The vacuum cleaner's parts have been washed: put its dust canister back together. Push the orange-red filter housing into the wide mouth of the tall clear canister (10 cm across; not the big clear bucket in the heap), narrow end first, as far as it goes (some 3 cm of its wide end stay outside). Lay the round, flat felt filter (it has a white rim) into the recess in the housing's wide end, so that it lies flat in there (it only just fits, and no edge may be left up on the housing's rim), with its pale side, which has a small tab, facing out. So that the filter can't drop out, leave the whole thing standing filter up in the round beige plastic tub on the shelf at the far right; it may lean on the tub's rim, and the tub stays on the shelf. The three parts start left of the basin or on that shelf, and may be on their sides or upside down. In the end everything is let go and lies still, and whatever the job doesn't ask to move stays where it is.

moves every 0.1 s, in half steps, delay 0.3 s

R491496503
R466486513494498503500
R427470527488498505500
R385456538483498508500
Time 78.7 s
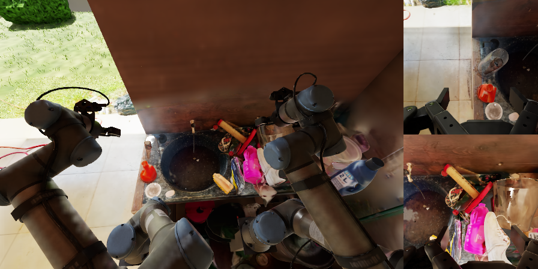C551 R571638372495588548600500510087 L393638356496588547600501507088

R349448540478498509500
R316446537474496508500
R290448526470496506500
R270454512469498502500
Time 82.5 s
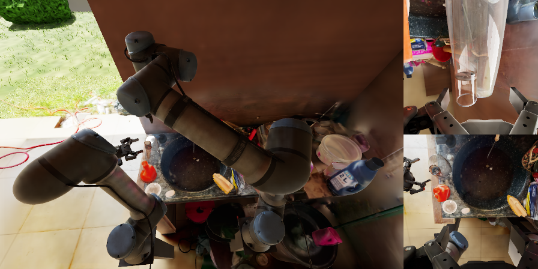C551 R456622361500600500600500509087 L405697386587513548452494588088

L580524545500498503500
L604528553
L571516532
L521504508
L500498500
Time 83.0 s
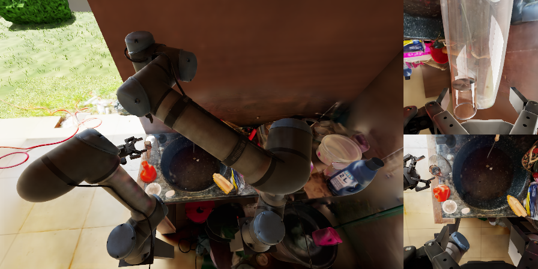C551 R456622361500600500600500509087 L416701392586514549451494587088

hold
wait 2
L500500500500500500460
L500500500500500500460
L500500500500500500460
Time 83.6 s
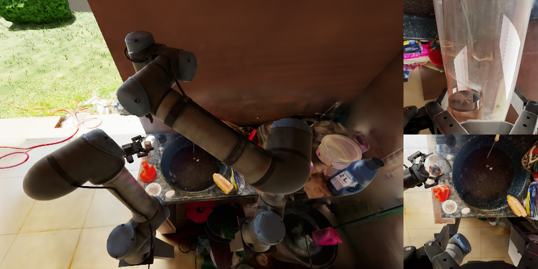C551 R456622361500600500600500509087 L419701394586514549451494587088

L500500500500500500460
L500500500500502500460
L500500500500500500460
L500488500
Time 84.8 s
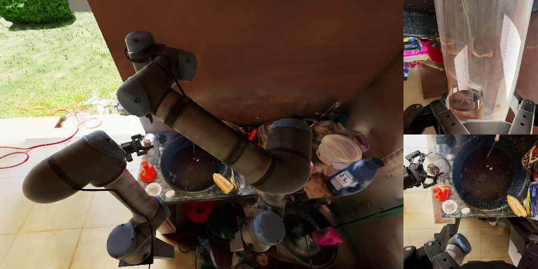C551 R456622361500600500600500509087 L418697394586514549451494587080

L497458497499508501490
L495416491497516500490
L499380484496520501490
L504364475497522500490
L511374471496520501490
L508410476497514500490
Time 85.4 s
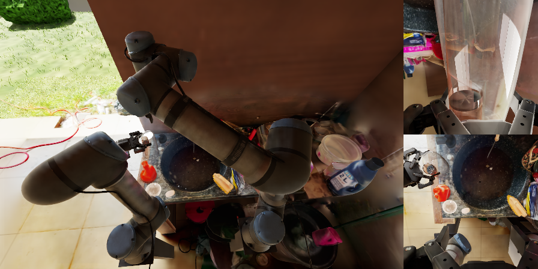C551 R456622361500600500600500509087 L418684392590515542459496591080

L506456489499508501490
L503488497
hold
hold
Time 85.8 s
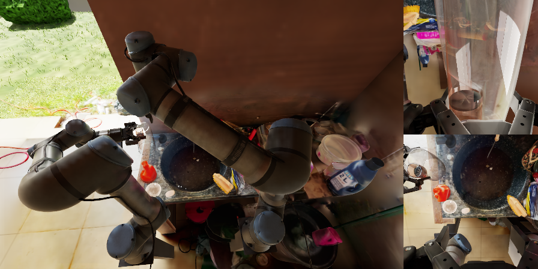C551 R456622361500600500600500509087 L419667388593516532468497595080

hold
L507502463499506501490
L521506382496520501490
L535508309494534500490
L535504323494534497490
L519500406496518498490
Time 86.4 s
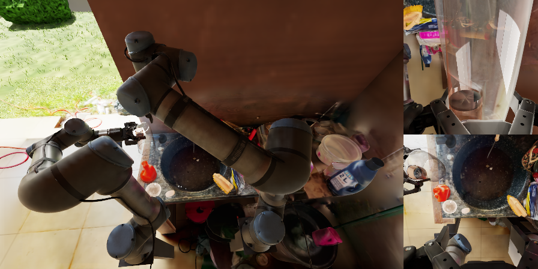C551 R456622361500600500600500509087 L421667381594517528472498596080

L505500476
hold
hold
hold
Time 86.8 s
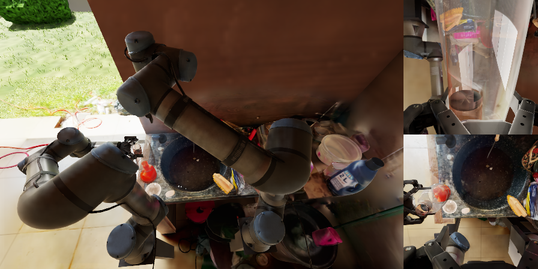C551 R456622361500600500600500509087 L425667359598517514486500599080

L495510494
L492520488
L492530488
L496532493
L497534497
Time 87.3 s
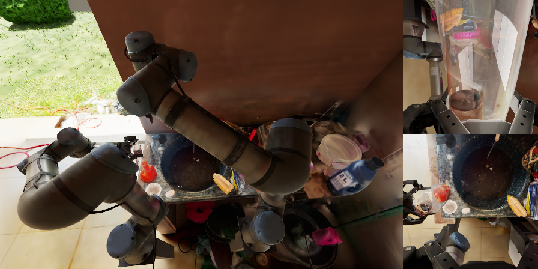C551 R456622361500600500600500509087 L424669358598517514486501599080

L499534496
L499534496
L497532494
L497524497
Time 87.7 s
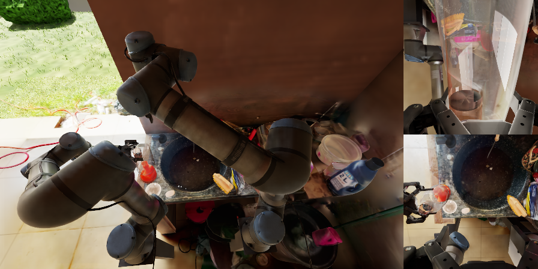C551 R456622361500600500600500509087 L424675357598517514486501599080

L497524497
L496526498
L494530497
L496528498
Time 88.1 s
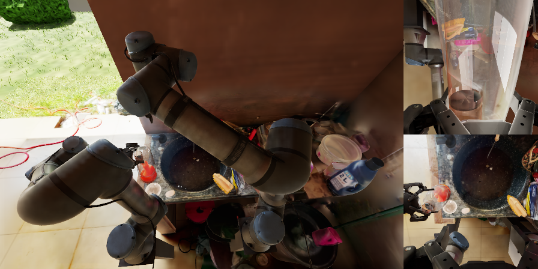C551 R456622361500600500600500509087 L423680357598517514486501599080

L497526497
L497522497
L496520498
L497518500
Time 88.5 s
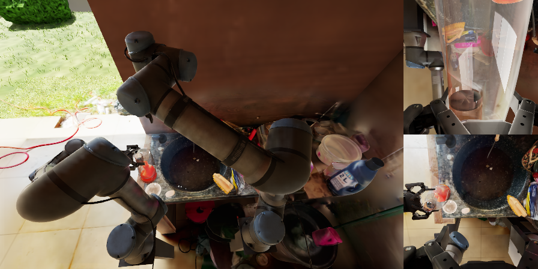C551 R456622361500600500600500509087 L422685356598517514486501599080

L497518500
L499514499
L499514499
L499512499
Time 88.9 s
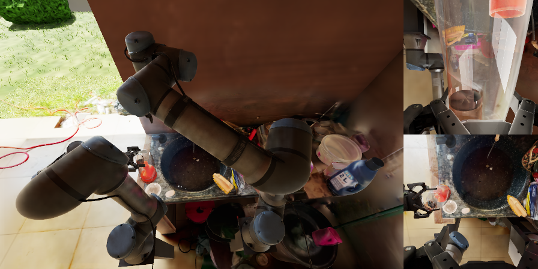C551 R456622361500600500600500509087 L422688356598517514486501599080

L499512499
L499510499
L499508499
L499508499
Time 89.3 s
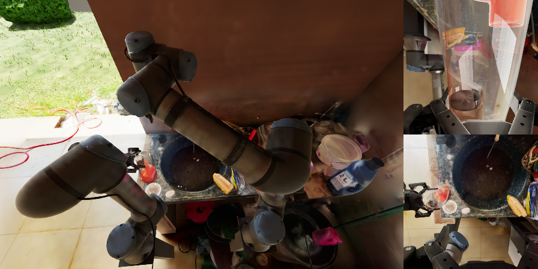C551 R456622361500600500600500509087 L422690356598517514486501599080

L499506499
L499508499
L499508499
L499508499
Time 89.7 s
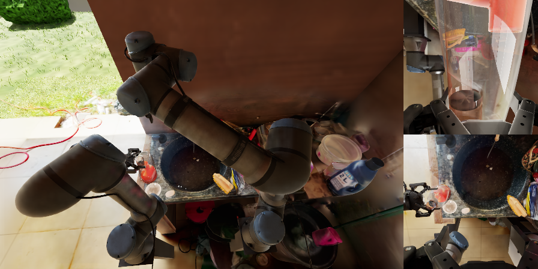C551 R456622361500600500600500509087 L421691356598517514486501599080

L499506499
L499506499
L500504500
L500506500
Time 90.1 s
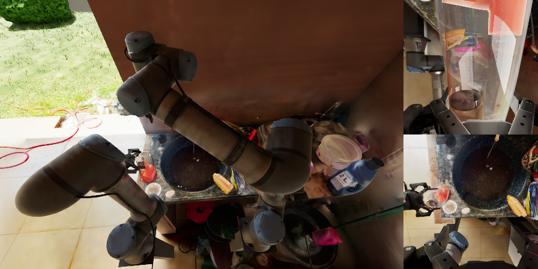C551 R456622361500600500600500509087 L421692356598517514486501599080

L499506499
L499506499
L499506499
L499506499
L499506499
L499506499
L499506499
L499506499
L499506499
L500506497
L500506497
L500506497
L499506499
L499506499
L499506499
L499506499
L499506499
L499508499
L499508499
L499508499
L499508499
L499508499
L500500500
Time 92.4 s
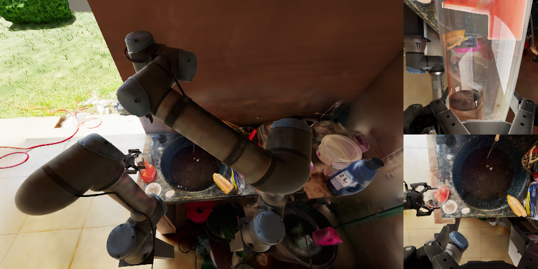C551 R456622361500600500600500509087 L421693356598517514486501599080

L500500500
L500490500
L500496500
hold
hold
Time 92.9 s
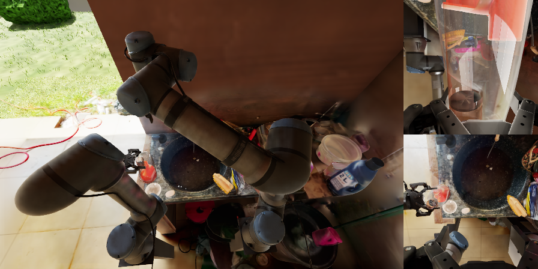C551 R456622361500600500600500509087 L421693356598517514486501599080

hold
L536484515502502493490
L616458540505508479490
L686438556505510468490
L675448544502510470490
L593474520499504484490
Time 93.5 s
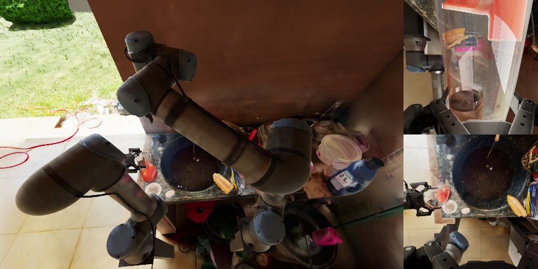C551 R456622361500600500600500509087 L428689359598512512487500599080

L524494505
hold
hold
hold
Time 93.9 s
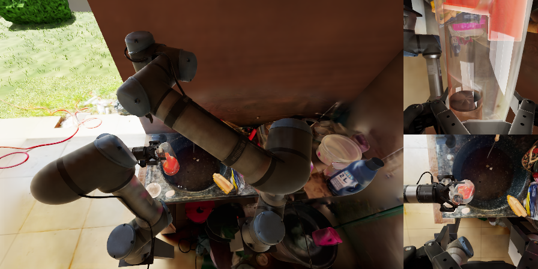C551 R456622361500600500600500509087 L450683364600499508492501600080

R500500500500500500460 L500502500545500504490
R500500500500500500460 L500502500590500509490
R500500500500500500460 L500500500623500511490
R500500500500500500460 L500500500621500510490
R500500500500500500475 L500500500621500510490
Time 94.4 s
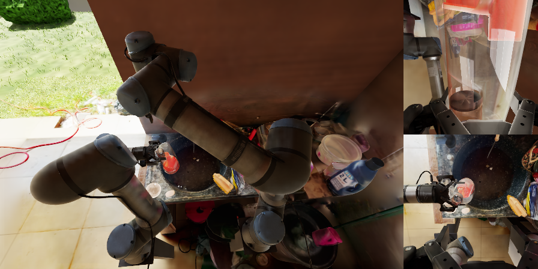C551 R456622361500600500600500509071 L450683364600500508492476597080

R500500500500500500482 L500500500621500510490
L501500501623498511490
L501498501624498510490
L501498501624500510490
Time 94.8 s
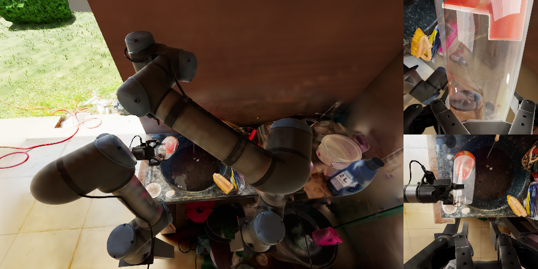C551 R456622361500600500600500509030 L450683364600500508496414552080

L500500500621500510490
L499500501621500510490
L500500500621500510490
L499500501621500510490
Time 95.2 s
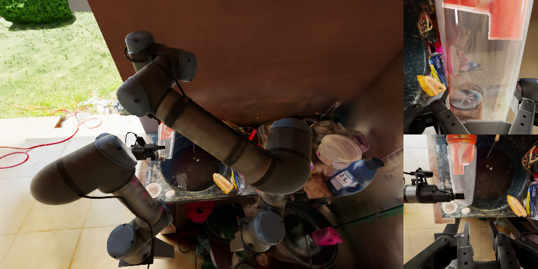C551 R456622361500600500600500509030 L450683364600500508502403475080

L500500500623500511490
L500500500623500511490
L500500500623500511490
L500500500576500506490
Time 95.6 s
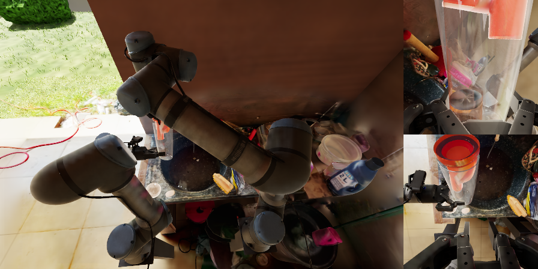C551 R456622361500600500600500509030 L450683364600500508507449414080

L500500500532500503490
hold
hold
hold
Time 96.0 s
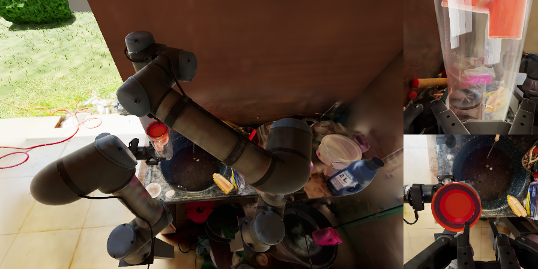C551 R456622361500600500600500509030 L450683364600500508508500400080

hold
R498532510
R501590524504500496500
R505614528504500493500
R506574519
R504522507
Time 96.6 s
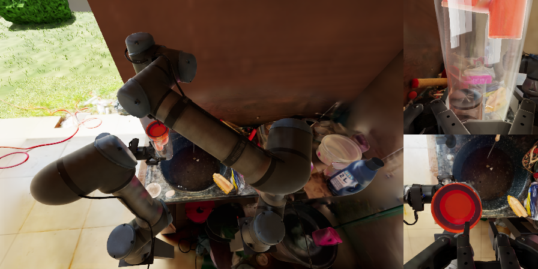C551 R456629363501600500600499509030 L450683364600500508508500400080

hold
hold
hold
R500498500501500501470
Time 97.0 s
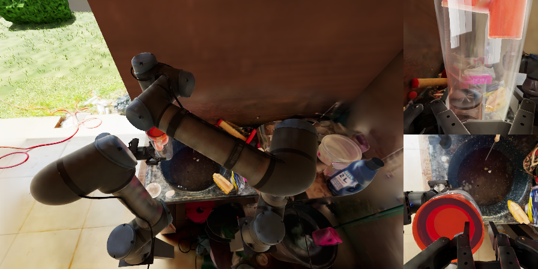C551 R457638365503600502600497509030 L450683364600500508508500400080

R500500500501500501470
R500500500500500500471
R500500500500500500486
R500500500500500500488
R500500500500500500488
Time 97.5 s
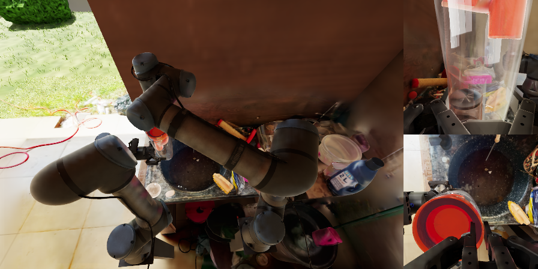C551 R457638365503600503600497509012 L450683364600500508508500400080

R500500500500500500488
hold
hold
hold
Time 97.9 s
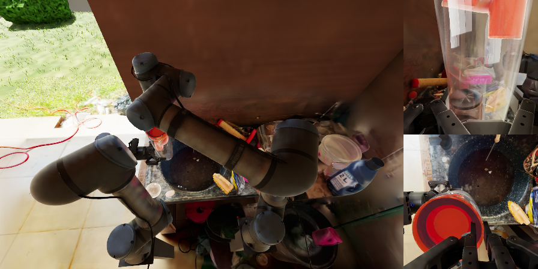C551 R457638365503600502600497509012 L450683364600500508508500400080

L500500500499500499514
L500500500499500499508
L500500500500500500508
hold
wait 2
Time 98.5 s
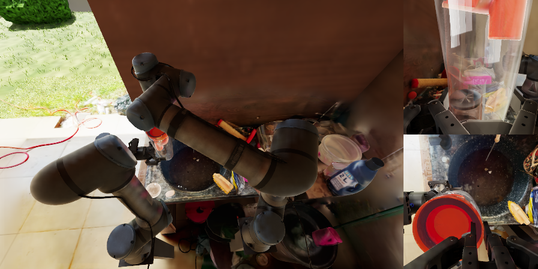C551 R457638365503600502600497509012 L450683364600499508508499400087

hold
L493500498
L472502496500496500500
L441502492500492500500
L410504488500488500500
L383506477500488500500
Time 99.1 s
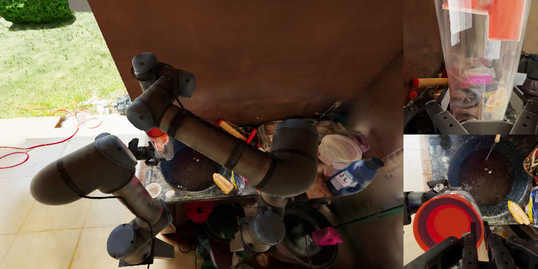C551 R457638365503600502600497509012 L449683364600500509509500400087

L363508464500486500500
L346510449500482500500
L340510431500480500500
L338512411500478500500
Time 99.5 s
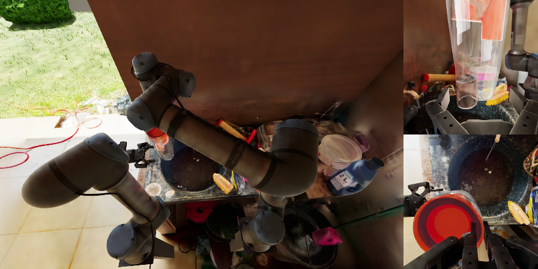C551 R457638365503600502600497509012 L429684360599500517517500401087

L343512392500478500500
L352512376500476500500
L366512362500478500500
L384512351500478500500
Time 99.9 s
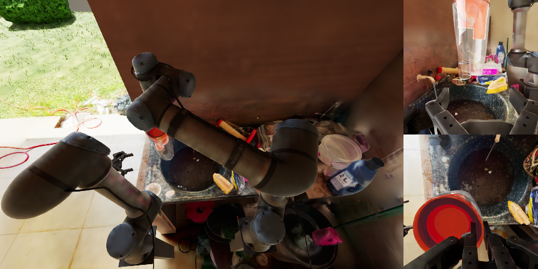C551 R457638365503600502600497509012 L400685345595500530530500405087

L405512348500478500500
L426510347500478500500
L446510354500480500500
L464510367500482500500
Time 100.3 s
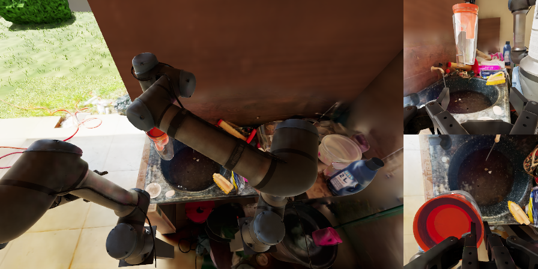C551 R457638365503600502600497509012 L377687319590499544544500410087

L477510385499486501500
L488508405499488501500
L496506428500492500500
L499504455500494500500
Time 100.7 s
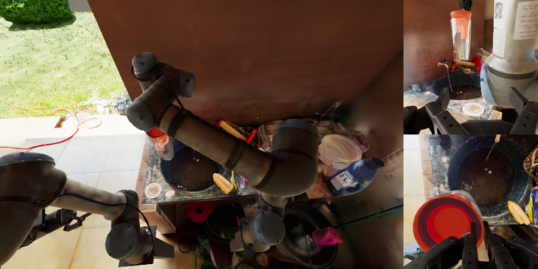C551 R457638365503600502600497509012 L369689294584499554554500416087

L499502482
L499502496
hold
hold
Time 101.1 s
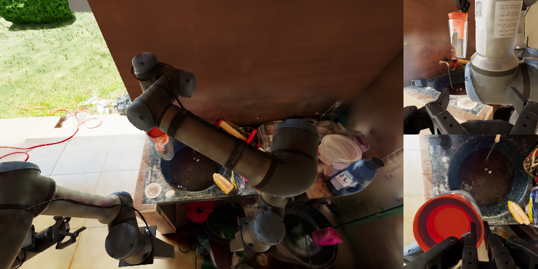C551 R457638365503600502600497509012 L369690284582500558558500418087

hold
R507498507500502500490
R529494528500506500490
R562486557499510501490
R600478587499516501490
R636470605499522501490
R673464615500526500490
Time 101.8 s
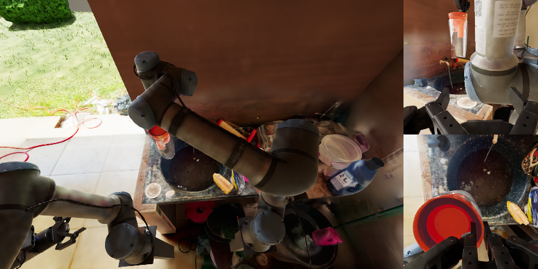C551 R461637369503600502600497506012 L369690285582500557557500418087

R705460615500528500490
R734456607499532501490
R760454594499536501490
R779452568499538501490
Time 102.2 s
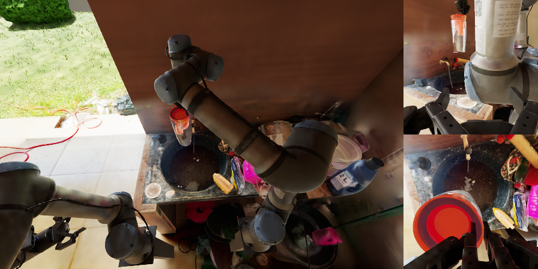C551 R491631389502600501600498491012 L369690285582500557557500418087

R791450540499538501490
R794450508499538501490
R790450476500538503490
R778452446501538501490
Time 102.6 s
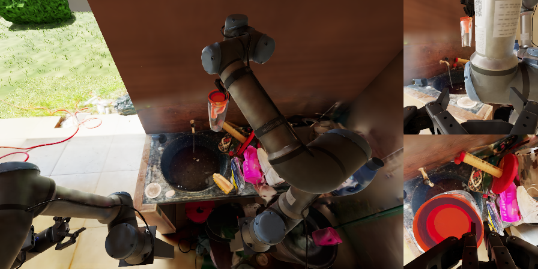C551 R540622403502600500595498468012 L369690285582500557557500418087

R759454423501536501490
R731458405500534500490
R703462393500532500490
R671466390500528500490
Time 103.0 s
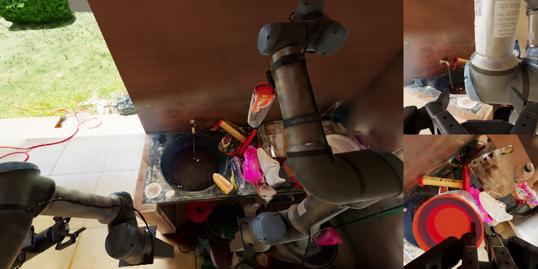C551 R592613396501600500584499446012 L369690285582500557557500418087

R641472396501524501490
R607478409501520501490
R575484428501516501490
R543490455500510500490
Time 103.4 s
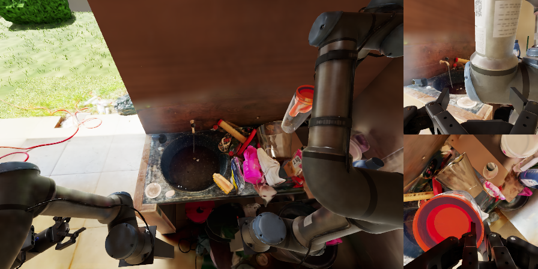C551 R625606376501600500573499431012 L369690285582500557557500418087

R518496481
R504500496
hold
hold
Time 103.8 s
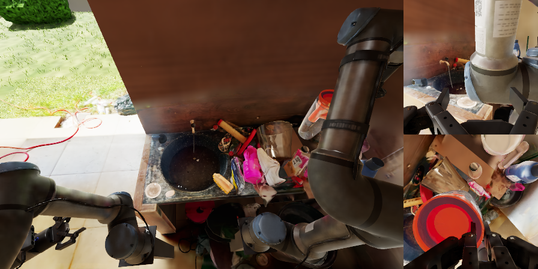C551 R635604367500600500567500426012 L369690285582500557557500418087

hold
R529516517501502501490
R606560552504514504490
R714622583508526506490
R673600560507522504490
R718630535508524503490
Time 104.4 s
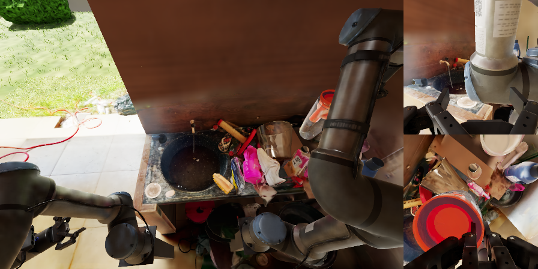C551 R641607370499600501566502425012 L369690285582500557557500418087

R755660503511528503490
R728644495508526503490
R682626470508520503490
R623590470507512502490
